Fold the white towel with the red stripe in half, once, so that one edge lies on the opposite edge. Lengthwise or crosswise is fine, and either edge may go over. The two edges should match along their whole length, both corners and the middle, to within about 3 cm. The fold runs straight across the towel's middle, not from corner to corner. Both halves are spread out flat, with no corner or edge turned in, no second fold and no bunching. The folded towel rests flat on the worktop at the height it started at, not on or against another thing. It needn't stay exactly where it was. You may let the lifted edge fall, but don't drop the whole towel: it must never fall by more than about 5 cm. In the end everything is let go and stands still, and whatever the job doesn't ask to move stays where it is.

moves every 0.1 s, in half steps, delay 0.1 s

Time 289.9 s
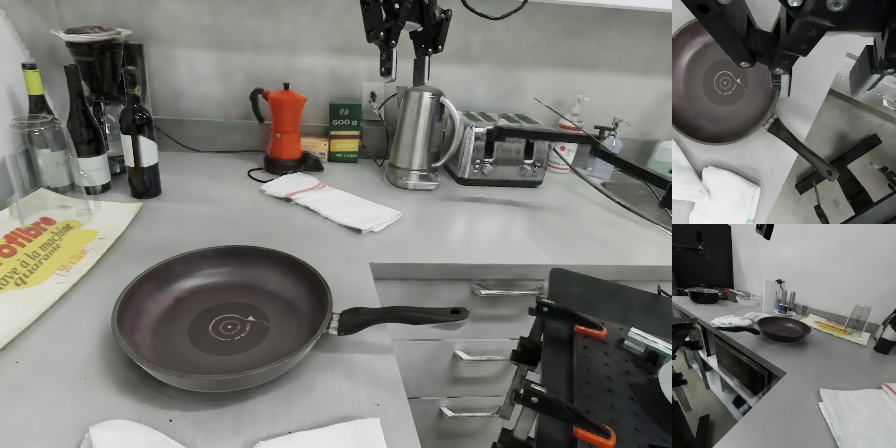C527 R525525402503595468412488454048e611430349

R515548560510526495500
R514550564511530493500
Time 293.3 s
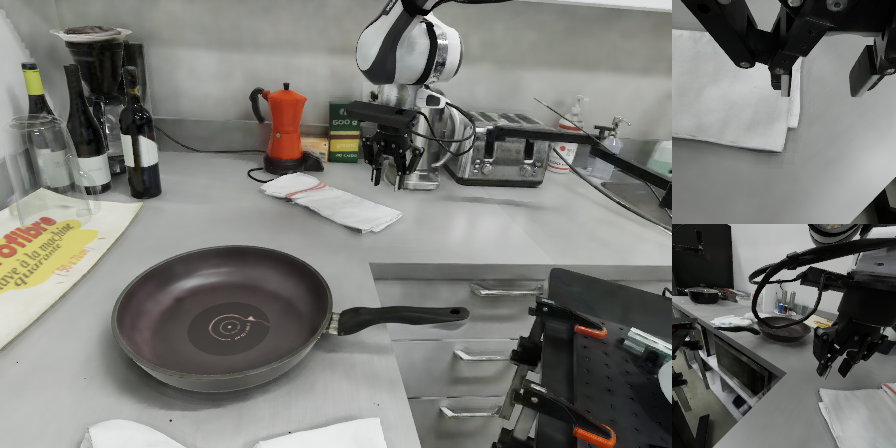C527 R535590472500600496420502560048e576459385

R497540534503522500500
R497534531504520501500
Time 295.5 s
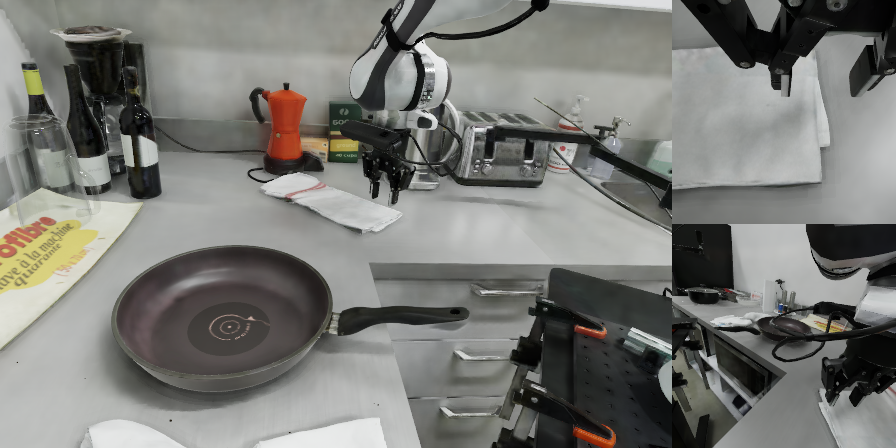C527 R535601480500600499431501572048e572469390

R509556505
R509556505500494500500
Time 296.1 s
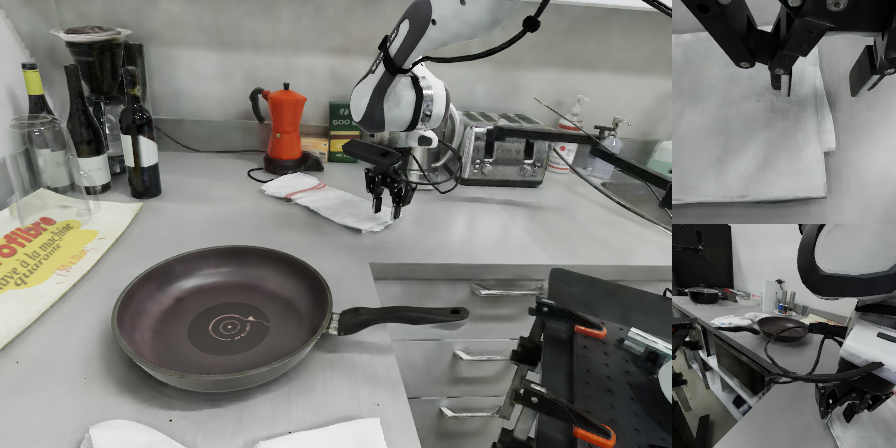C527 R538611481502600500431501573048e570474393

R494518500499492504500
R494518500499492504500
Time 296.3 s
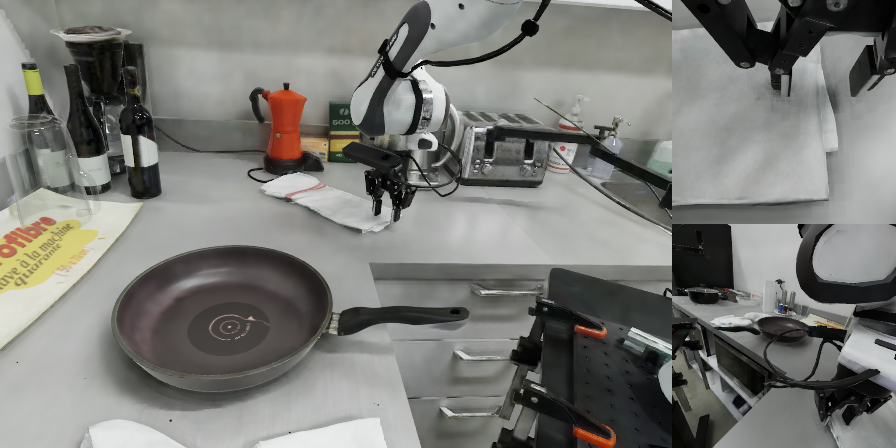C527 R538612481502600500431501572048e570475393

R493516499497494503500
R494516498497494503500
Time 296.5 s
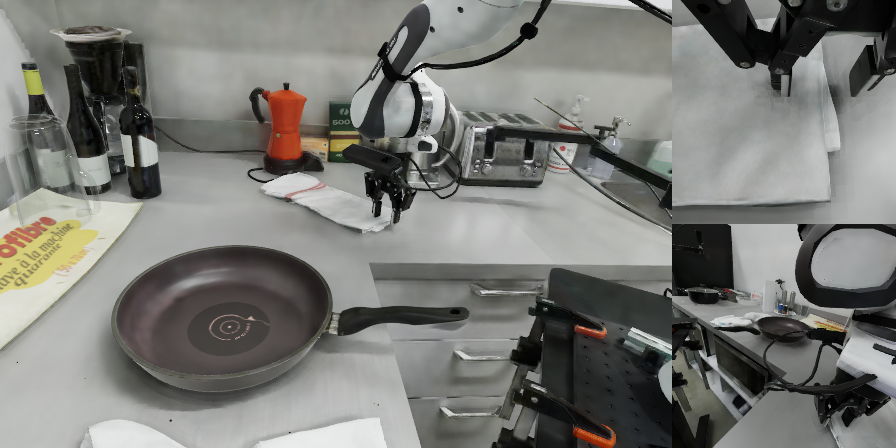C527 R538613481502600500431501572048e570476394

R494512498497494503500
R495512496497494503500
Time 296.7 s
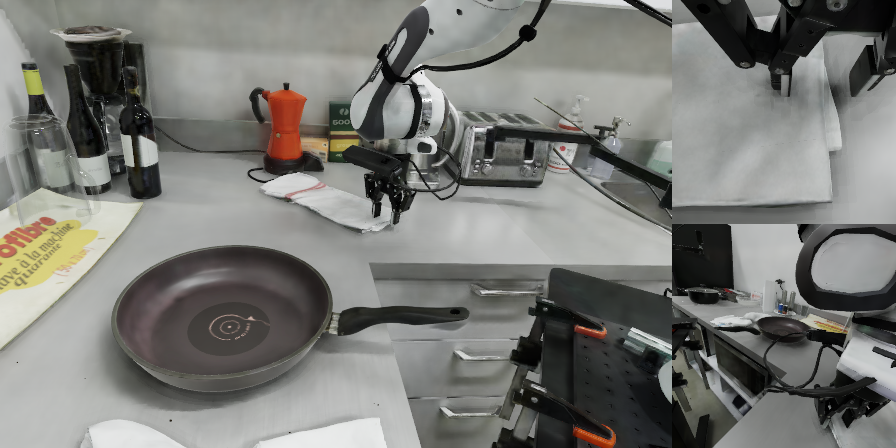C527 R538614481502600500431501572048e570476394

R495512496497494503460
R494512495497494503460
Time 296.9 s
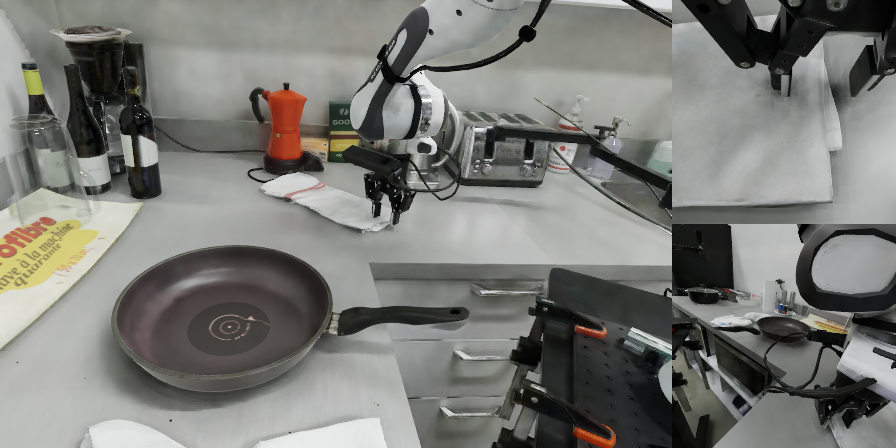C527 R537614482501600501431501572045e570477394

R495512493497494503460
R501514490497494500464
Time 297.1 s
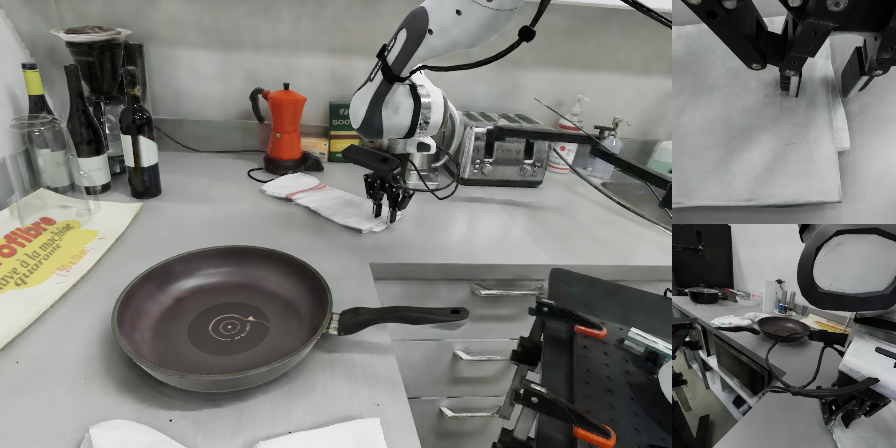C527 R537613482501600501431500572027e570477394

R502516488497494500473
R503516487497492500481
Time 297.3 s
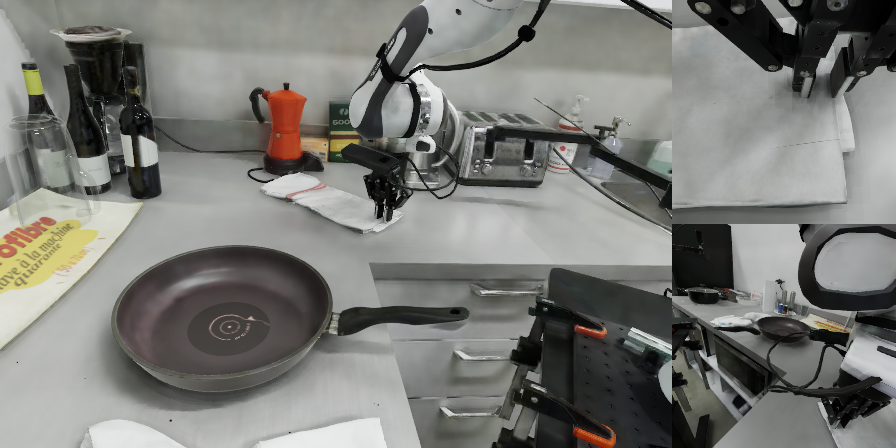C527 R537613483501600501431499572009e570477394

R503518484497492500490
R502516486497492500491
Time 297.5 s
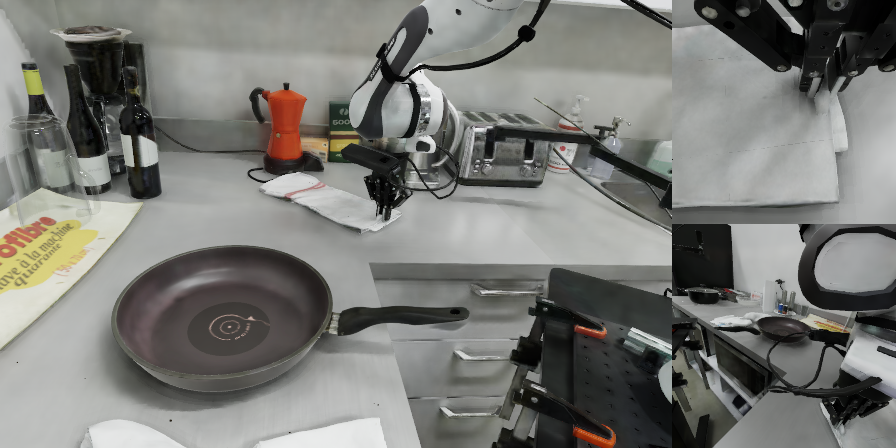C527 R537613482501600501430500572009e570477394

R502514486496494502491
R503512487
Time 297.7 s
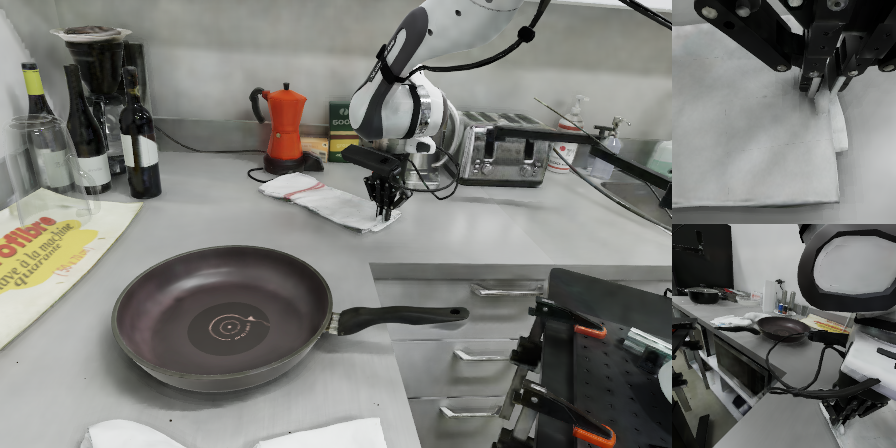C527 R537614482501600501429500571009e570477394

R503512487
R502510488
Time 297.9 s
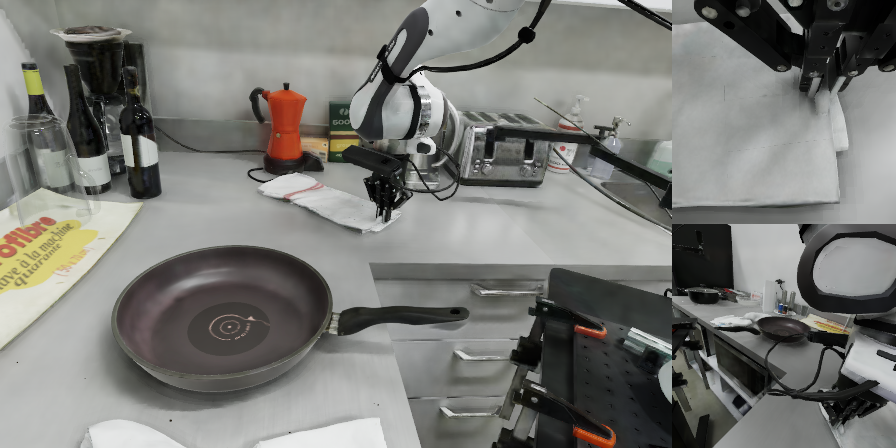C527 R537614482500600501429499570009e570477395

R502510488
R502508488
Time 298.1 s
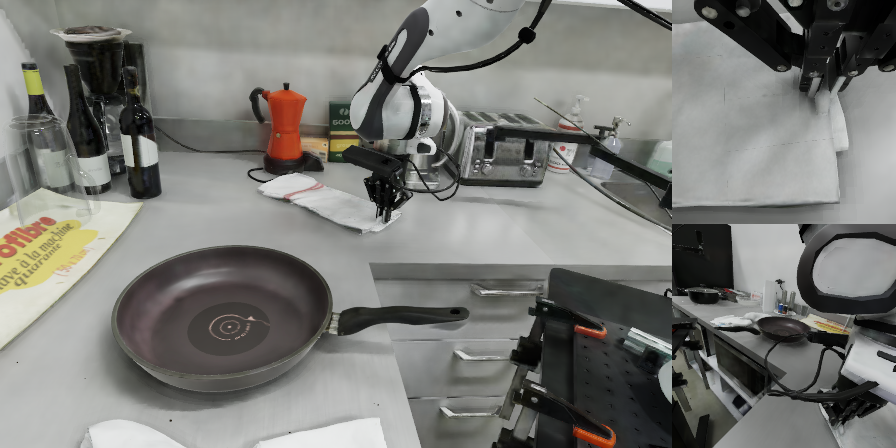C527 R537614482500600501429499570009e570477395

R502508488
R502508488
R502508488
R502508488
R502508488
R502508488
R502508488
R502508488
R502508488
R502508488
R502508488
R502508488
R507490485
R511474481497498497491
R521444476
R529414469497496495491
R538382461498494493491
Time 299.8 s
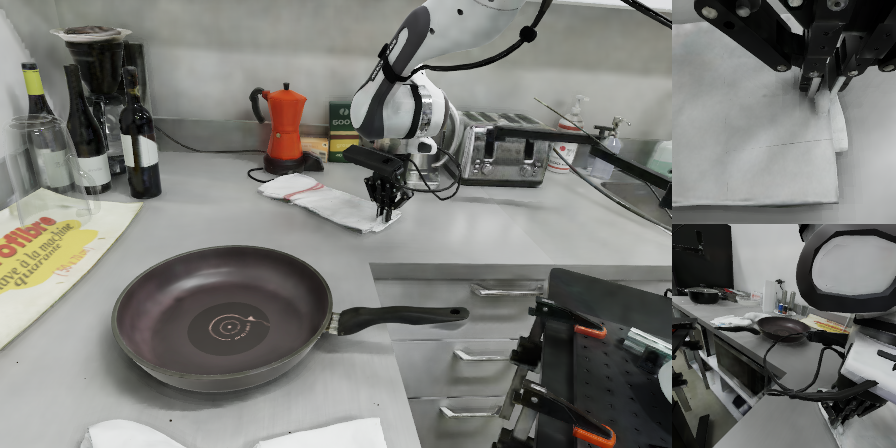C527 R538613481500600500428500570009e571475394

R545356460498494493491
R550342453499494492491
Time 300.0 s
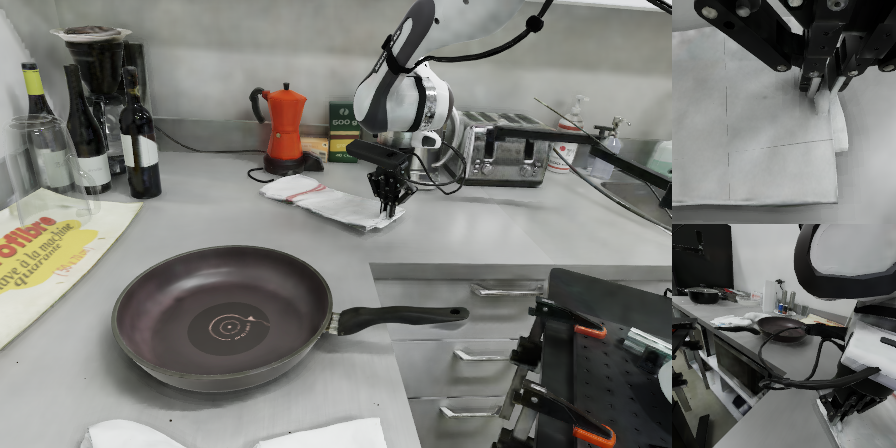C527 R539606480501600500427501569009e572470391

R557340449497492492491
R559344446497492492491
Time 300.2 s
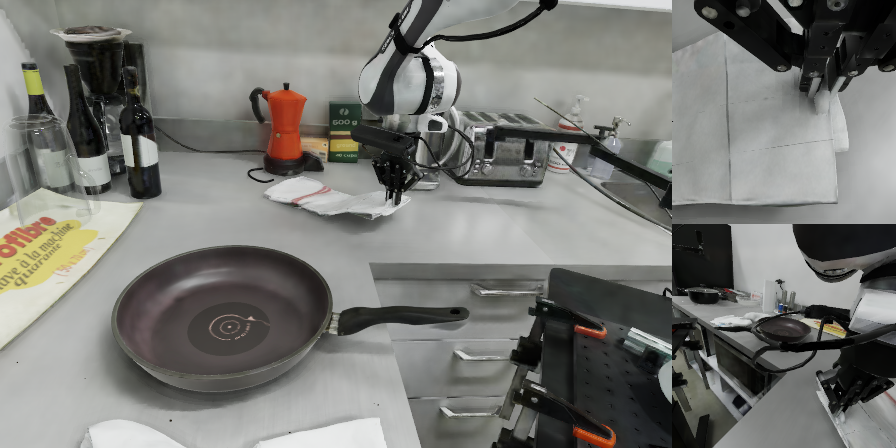C527 R542597478503600500426502568009e574463387

R559348446498494493491
R546348455499494492491
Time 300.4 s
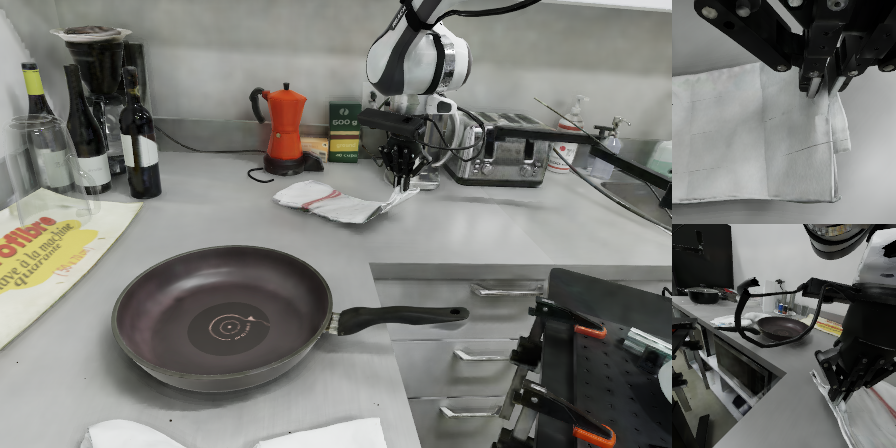C527 R545587476504600500425503566009e577457383

R533346465499494492491
R501362490499496492491
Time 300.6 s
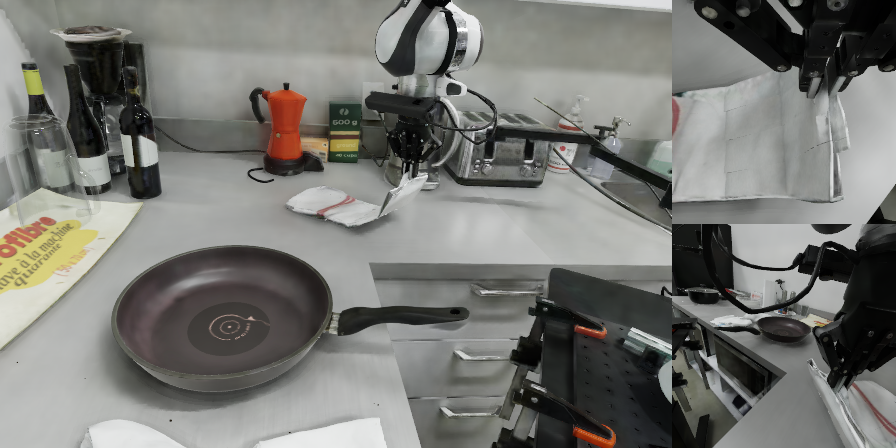C527 R547578474505600499423505564009e581452380

R473378514499498492491
R456430533501500490491
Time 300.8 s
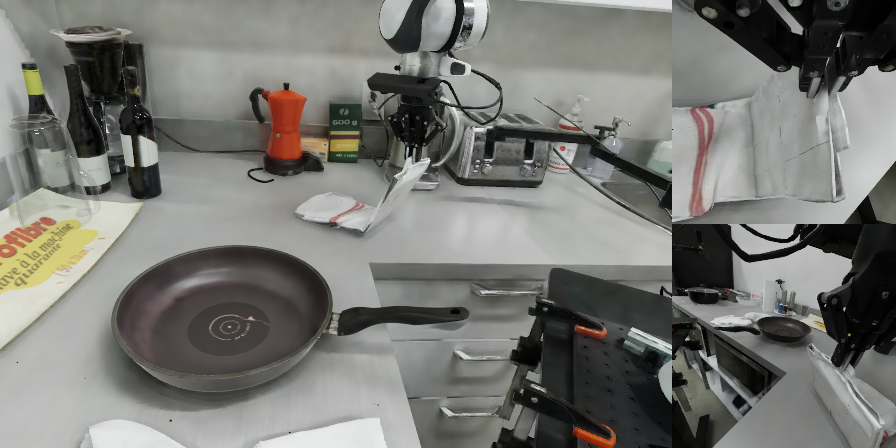C527 R545570473505600498422505562009e582449378

R447474550502500488491
R456504552502500488491
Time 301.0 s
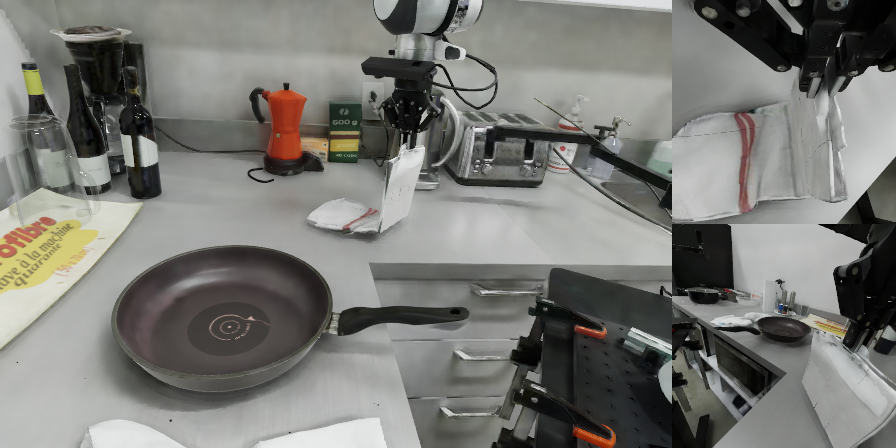C527 R541566475505600498421505561009e581450378

R457534553502502488491
R457550553502502488491
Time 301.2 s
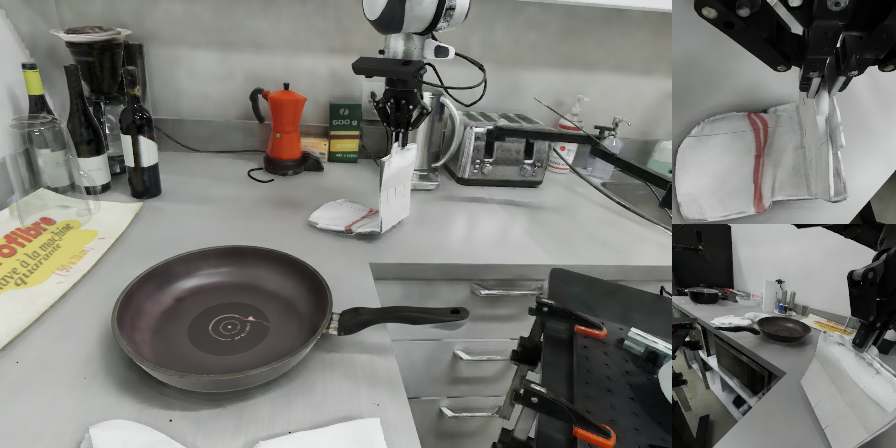C527 R538570478508600499420507559009e578454380

R461546548502504491491
R461548548502504494491
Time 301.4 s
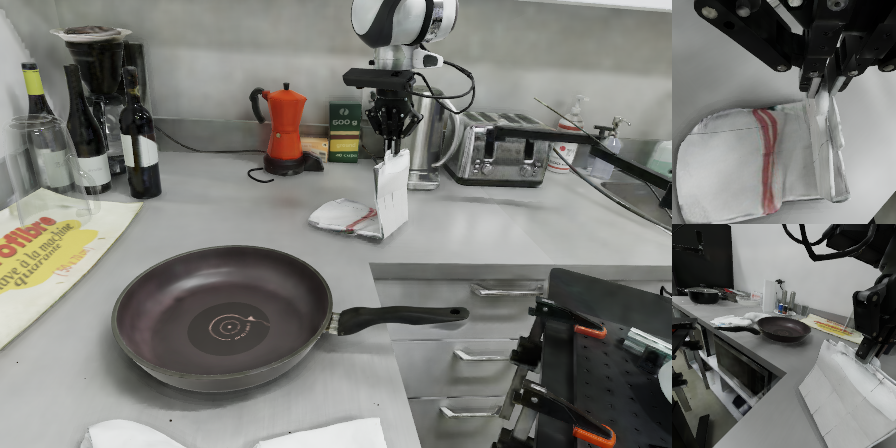C527 R535575481510599499419509559009e575459383

R460550547501504496491
R462542544
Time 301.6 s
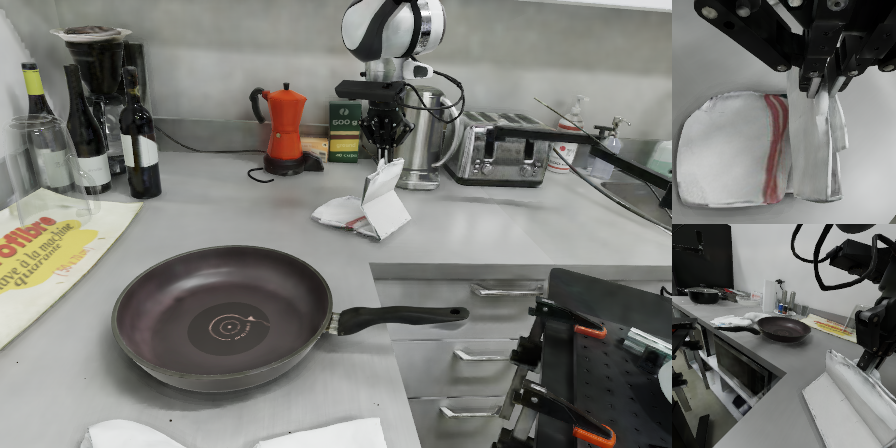C527 R532581483511599499419510558009e572464386

R457542547501502496491
R452542551
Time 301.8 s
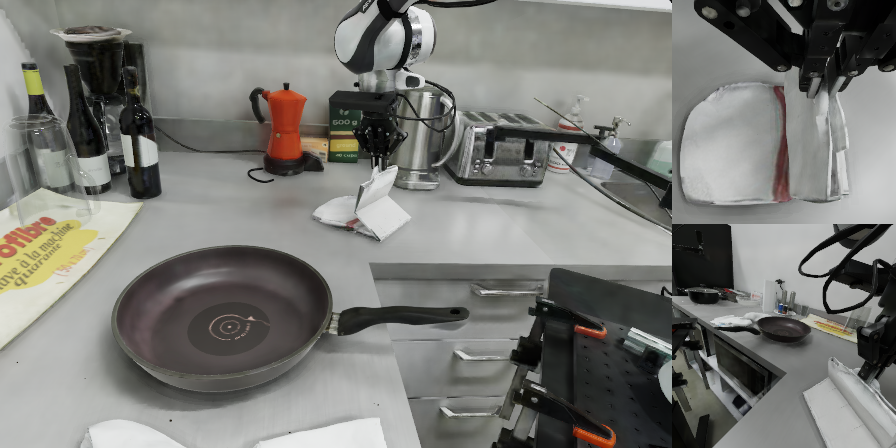C527 R530586485512599499419510557009e570469388

R451534548
R450526549501504496491
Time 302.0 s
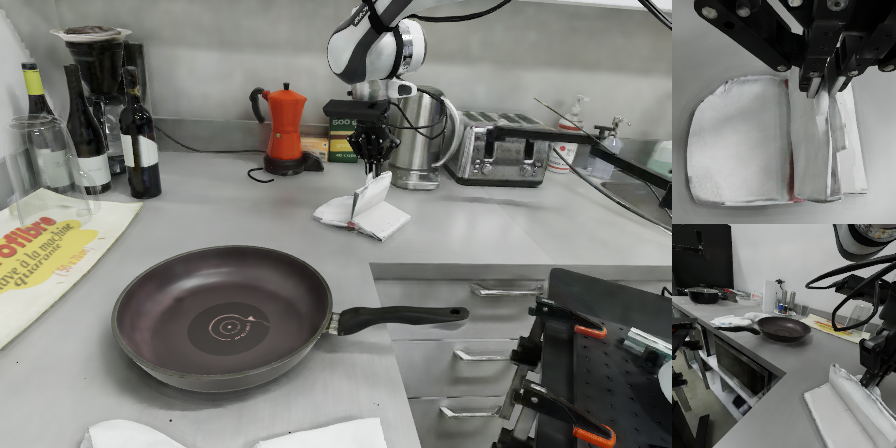C527 R527591487512599499418511556009e568474391

R454516548
R455508546501504496491
